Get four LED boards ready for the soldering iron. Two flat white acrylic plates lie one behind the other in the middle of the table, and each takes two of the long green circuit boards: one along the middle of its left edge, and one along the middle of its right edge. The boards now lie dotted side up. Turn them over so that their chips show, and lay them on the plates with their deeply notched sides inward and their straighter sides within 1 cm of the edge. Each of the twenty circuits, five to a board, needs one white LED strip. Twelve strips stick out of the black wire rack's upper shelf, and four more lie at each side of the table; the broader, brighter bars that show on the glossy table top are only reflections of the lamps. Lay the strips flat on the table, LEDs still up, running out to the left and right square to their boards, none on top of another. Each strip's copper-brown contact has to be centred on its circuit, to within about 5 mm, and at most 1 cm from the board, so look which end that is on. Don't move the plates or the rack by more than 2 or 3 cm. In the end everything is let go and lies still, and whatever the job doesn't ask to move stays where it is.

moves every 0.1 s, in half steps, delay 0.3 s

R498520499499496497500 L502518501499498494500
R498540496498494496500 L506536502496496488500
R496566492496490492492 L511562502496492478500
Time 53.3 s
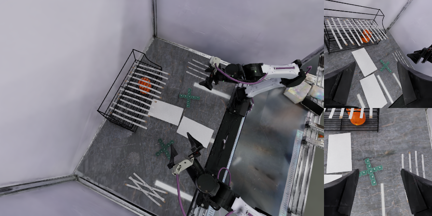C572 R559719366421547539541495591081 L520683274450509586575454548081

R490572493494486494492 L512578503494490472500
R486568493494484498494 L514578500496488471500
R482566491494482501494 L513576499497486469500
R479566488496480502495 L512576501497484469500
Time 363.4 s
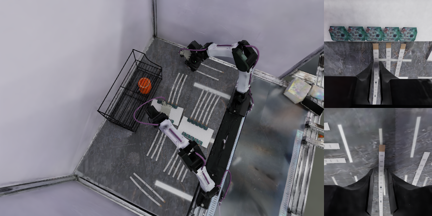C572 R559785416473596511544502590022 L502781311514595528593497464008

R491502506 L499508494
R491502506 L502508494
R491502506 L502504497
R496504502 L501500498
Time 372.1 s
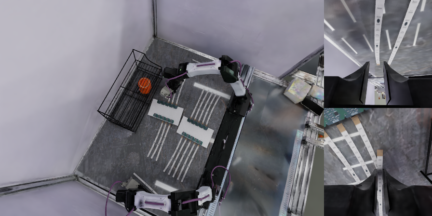C572 R518780371474595480418489556008 L484779203514599491562498579025

R470464466498472511493
R471464468498476511493
R471464471498478511493
R474464471499478509493
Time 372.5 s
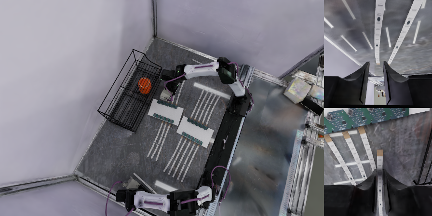C572 R515780367476595478411488545008 L485779203516598490561498579025

R474464471499478509493
R478464476497482508493
R483466479496486509493
R487466484496490509493
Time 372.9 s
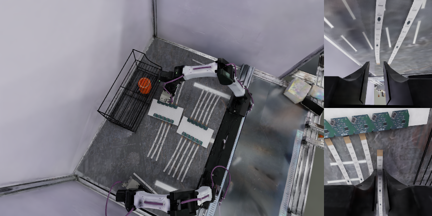C572 R513780365478595477408488538008 L485779203516598490561499579025

R486466486496492509493
R486464486496492509493
R486464486496494509493
R487466487496494509493
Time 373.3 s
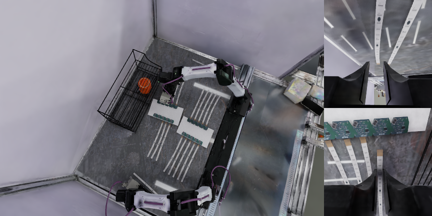C572 R512780364479595476407488534008 L485779203516598490561499579025

R488470489497496508493
R493474493498498506493
R494476498
R497480501
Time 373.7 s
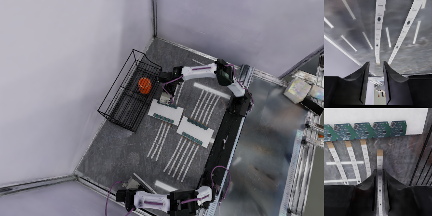C572 R511779363478594474406487532008 L485779203516598490561499579025

R498482503
R498486503
R499492502
hold
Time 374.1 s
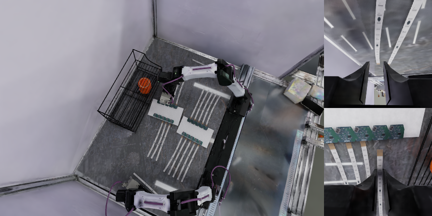C572 R510777362477594473406486532008 L485779203516598490561499579025

hold
hold
R499504502
hold
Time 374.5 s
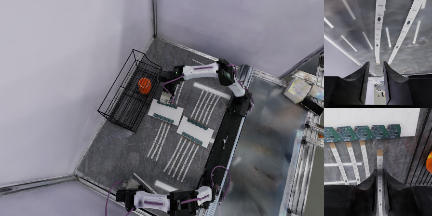C572 R510775362476593473406485532008 L485779203516598490561499579025

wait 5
R498514503506500499493 L503512499
R497524508508502498493 L504524501
R496528509509502497493 L507528500
R497536505508502496493 L512534501
R501542503506502494493 L516538501
R501544503505502496493 L516534501
R502550501504502493493 L514532500
R507558500503502492493 L516532501500500493500
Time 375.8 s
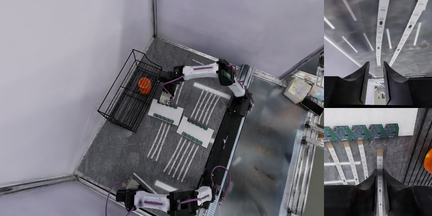C572 R509775362475593475407483531008 L484780203514598490562500579025

R511560498502502489493 L519532501500500493500
R513560494502502489493 L522532500501500491500
R514558493503502488493 L522532500501500491500
R516556491503502488493 L522528500501500491500
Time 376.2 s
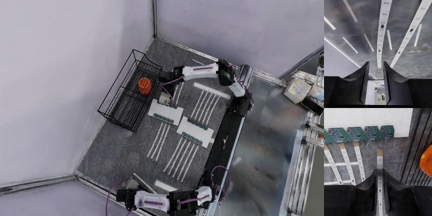C572 R507775362472593476407480531008 L483781203512599490561501579025

R516554494503504488493 L522528500499500490500
R517552497503504488493 L522528500499500490500
R518550502502504487493 L520526499499500490500
R519552503502504487493 L512518501
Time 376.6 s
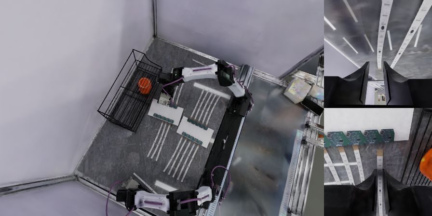C572 R507776361472593476407480530008 L483782203512599490561501579025

R519550503502504487493 L504508501
R519548503502504487493
R518544502502502489493
R513530502503502492493
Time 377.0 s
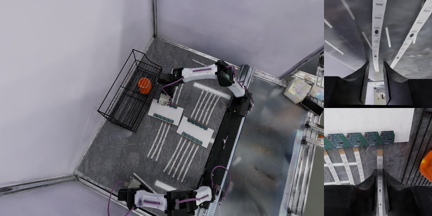C572 R507777361472593476407480530008 L486785203517598490561498579025

R506512502
hold
R496494499
R497494498
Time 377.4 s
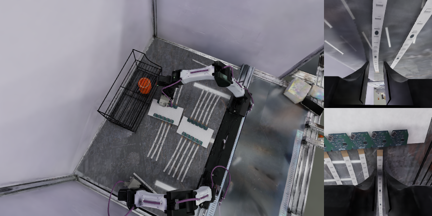C572 R509783361477595477406485532008 L486785203517598490561498579025

R498496499
R498496499
R498496499
R500496500
R500496500
R500496500
R500496500
R500496500
R500496500 L500502500
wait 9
R500496500
hold
R498496499
R497494501
R497494501
R497494501499500502514 L500502500502500501474
R497496501499500502512 L500502500502500501474
R497496501499500502510 L500502500502500501484
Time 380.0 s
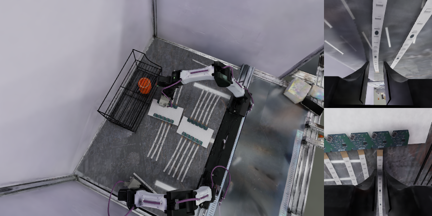C572 R509784361477595478406485532008 L486785203517598490561498579025

R498496499 L499502502502500501492
R497496501 L499500502502500501492
R497496501 L499500502502500501492
R498496499
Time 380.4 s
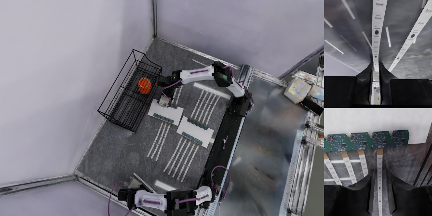C572 R509784361477595478406485532019 L486785202517598489561498579008

R498494499
R498480499
R498466499
R515452510498508499500 L499488502
R530440520498516499500 L499476502
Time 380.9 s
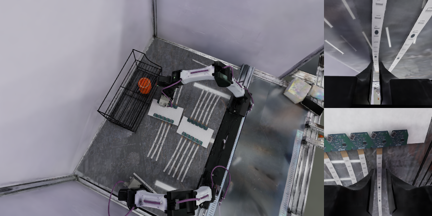C572 R509783361477595478406485532019 L486785202516598489561499579008

R554446534497528498500 L498458503
R576466544496540492500 L498440506500498500492
R579494548496540488500 L498434506
R575510553496544488500 L494428520501490503492
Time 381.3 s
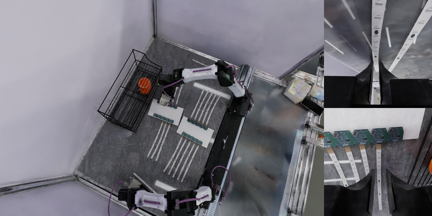C572 R510776361475594478407483533019 L486785202516598489561499579008

R573518553498544489500 L493426532499482504492
R566516549498540492500 L494434534497480505492
R564508555500544493500 L499444552496470502492
R565506558502546494500 L500452568496464502492
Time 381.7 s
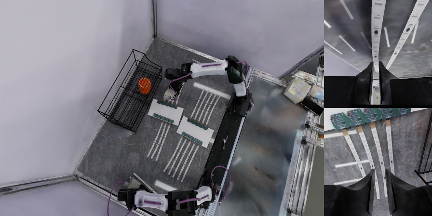C572 R522772366474594479414487549019 L486783203517598491560497580008

R560510550502540494500 L499456567496464502492
R568512553501542491500 L500464572496460502492
R571512555501544491500 L503468574497456501492
R565514551501540491500 L503472564497458501492
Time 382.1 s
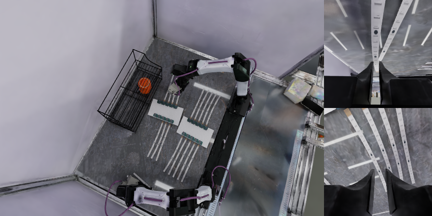C572 R533772372474595482424491564019 L486779210517598493549498587008

R570512554501544491500 L501474570496456499492
R571512555501544491500 L500478575496454499492
R567514547501540491500 L500480568497458498492
R574512552501542491500 L504484573497456498492
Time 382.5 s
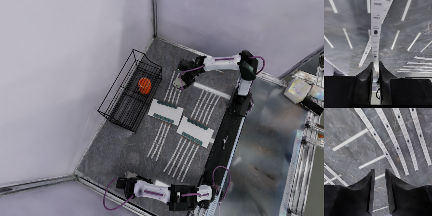C572 R543772379473595486437493577019 L486778220517598496533498594008

R575512553499544490500 L506488574496454495492
R570514547499540490500 L503486567495458497492
R575514550501542488500 L502486573495458497492
R579516548499542487500 L502486576495454497492
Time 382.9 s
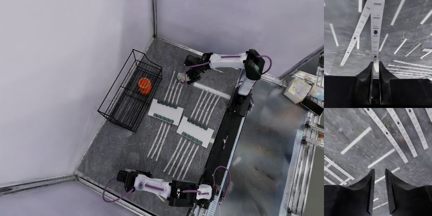C572 R553771385473596490452495587019 L487777230516599499515498599008

R575518543499538487500 L499486567497458498492
R579516548499540487500 L500486572497456498492
R583516546497542486500 L498488575497454498492
R578516538497538486500 L498488568497458498492
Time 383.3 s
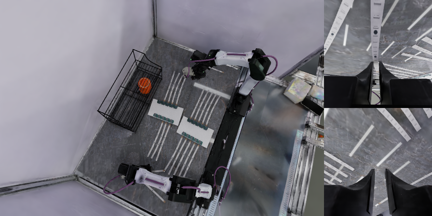C572 R563771392473596494469497595019 L488777240517599502496498600008

R586516541496540485500 L496488574497458498492
R589516540494542484500 L497488577496454499492
R583516534494538484500 L492488569496458499492
R588520535494540484500 L493488575497456501492
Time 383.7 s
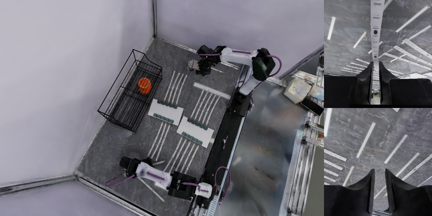C572 R572771399473596499487498599019 L489777250517598505477499597008

R590522534492540483500 L491490578496454502492
R584522530493536486500 L489490570496458502492
R586528533493538486505 L490490575496458502492
R586536529491538484505 L488490579496456502492
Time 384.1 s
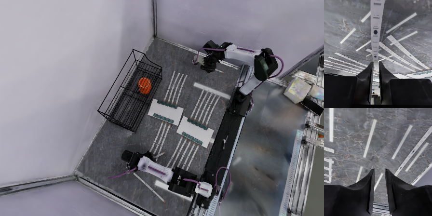C572 R583771405476597502506499600019 L490777260517598508460500591008

R580536527491536484500 L488490572496458502492
R573538527493532486500 L490490583496452502492
R564542523493528486500 L490492590497448501492
R549542513492520487500 L488490572499458502492
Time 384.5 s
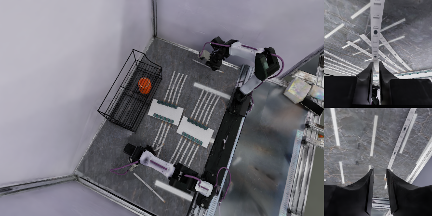C572 R594773411478598505524500597023 L490778270515598510443501582008

R535538504492514487500 L488492579499454502492
R523532498491508489500 L489490577498454503492
R518528495492506490500 L486490568496458502492
R518528495492506490500 L490490568496462502492
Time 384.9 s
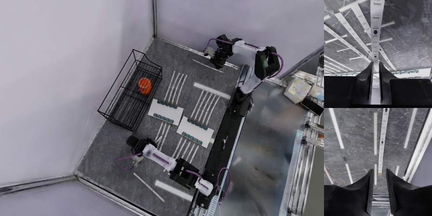C572 R601774415481598507535500594023 L491778280513598512429501570008

R518528495492506490500 L489490560496464502492
R515524496492506490500 L487490552496466502492
R512516496494504494500 L489490548498470503492
R507506500 L489490541498476503492
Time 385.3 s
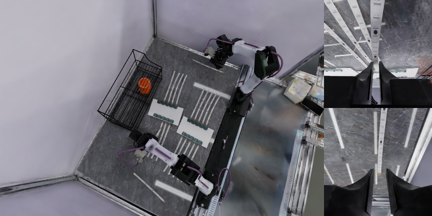C572 R601775415482598507536500593023 L491778290511598514417501556008

L490490529498482503492
L488490525496486502492
L488490525495486504492
L490492529495488504492
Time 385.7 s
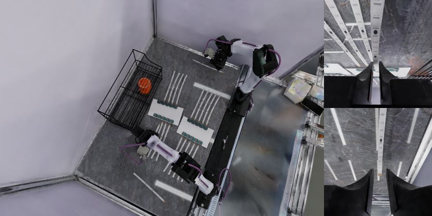C572 R603778415486599504539502592023 L492778295509598515411501545008

L496492528496488502492
L497492527495488504492
L492492519495490504492
L490490515495492504492
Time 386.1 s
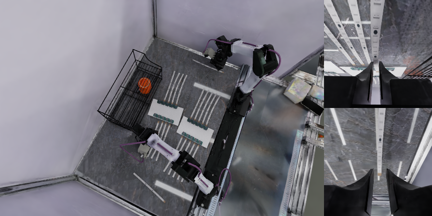C572 R603778415486599504539502592023 L491778298508598515408501540008

L489490512497496505492
L489490509497498505492
L493492507495498504492
L493492507495498504492
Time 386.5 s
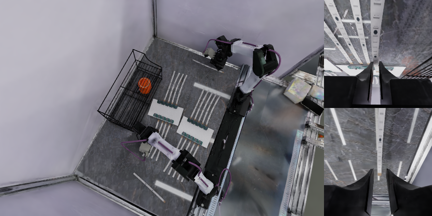C572 R603778415486599504539502592023 L491778300508598516407502536008

L497492505
hold
L503500492
L500502493
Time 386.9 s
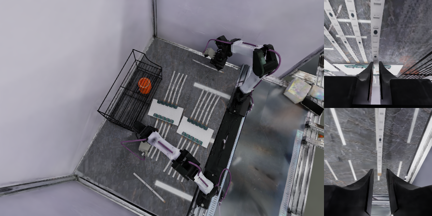C572 R603778415486599504539502592023 L490777302506598516407500536008

L499502494
hold
hold
hold
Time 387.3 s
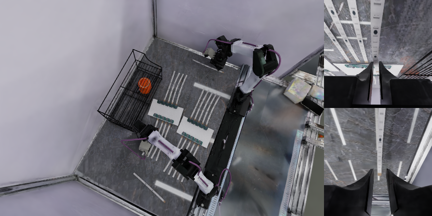C572 R603778415486599504539502592023 L491777301506599514407501535008

R498512499 L497510498503502499492
R499524497 L498518496506502499492
R498532499 L496524495507502497492
R499526502 L501524498507504497492
R496522507 L502528497505504496492
R496520507 L504530498505504496492
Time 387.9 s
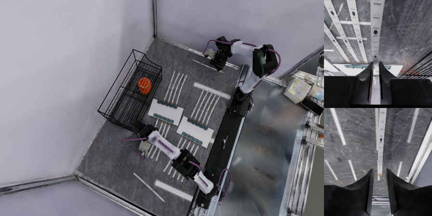C572 R604780414486599504539502592023 L490778301506599514406500535008

R497522505 L507532497505504496492
R498518503 L507528497505504496492
R498516503 L507524500504504498492
R498516503 L507522504
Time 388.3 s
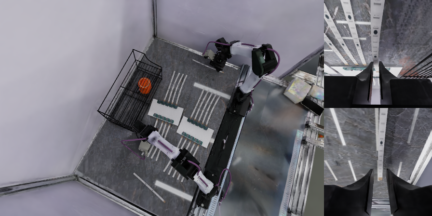C572 R604782414486599504539502592023 L490780302505599515406500535008

R498514503 L508520506
R499512502 L511520505502504497492
R499508502 L512518503
R499506502 L509516501
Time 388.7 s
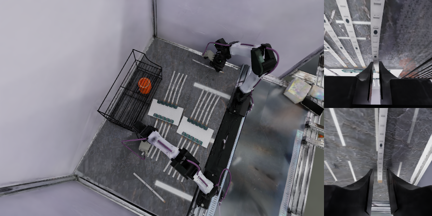C572 R604784414485599505539501592023 L489781302505599516406499535008

R499506502 L509514501
R499506502 L509512501
R500506500 L509512501
R500504500 L509512501
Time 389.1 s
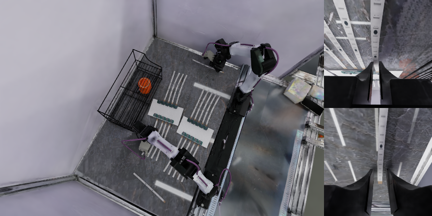C572 R604784415485599505539501592023 L489782302505599515406500535008

L510512499
L510508499
L506504502
hold
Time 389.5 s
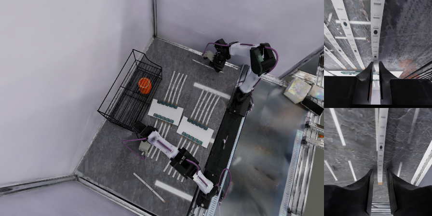C572 R603785415486599504539502592023 L490783302505599516406500535008

hold
hold
hold
hold
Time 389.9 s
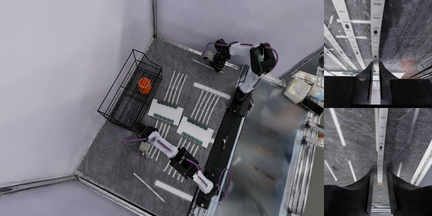C572 R603785415485599504539502592023 L491784302507598516407500536008

R500500500500500500476 L500500500500500500514
R500500500500500500476 L500500500500500500511
R500500500500500500486 L500500500500500500510
R500500500500500500493
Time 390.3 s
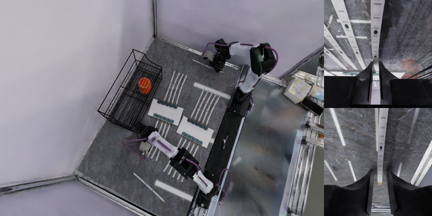C572 R603785415485599504539502592019 L491784302507598517407500536008

R500500500500500500493
R500500500500500500493
L500496500
L500494500
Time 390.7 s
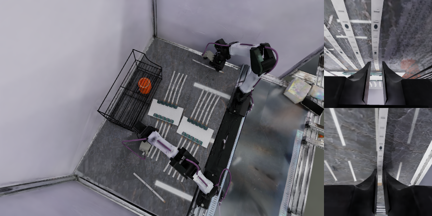C572 R603785415485599504538502592008 L491784302507598517407500536019

L500478500
L500460500
R500488500 L502450479500510500500
R500476500 L500440464502522501500
R495454497 L499444437503536502500
R489430498502504501493 L495444417505546503500
R490432501 L491444431506536506500
R464434493504514505493 L499452422506542506500
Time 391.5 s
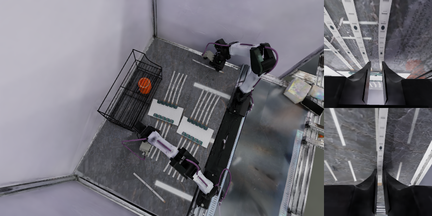C572 R603785414485599504538502592008 L493783300511598514410504542019

R441444477503524507493 L510460420504548505500
R443456477501520506493 L512466436502540504500
R431462473502528508493 L508464438504538505500
R427466475503534509493 L502464436504536505500
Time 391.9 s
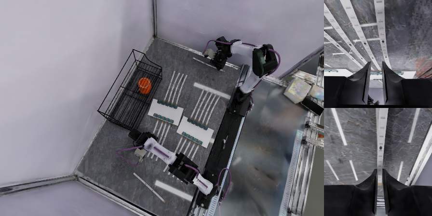C572 R602779413485599503541503591008 L491781289513598514419503558019

R412468470504542512493 L505464428504538505500
R427468480505532511493 L501464445503528507500
R423470485507536512493 L503464442501528506500
R420470487508540513493 L504466440501532506500
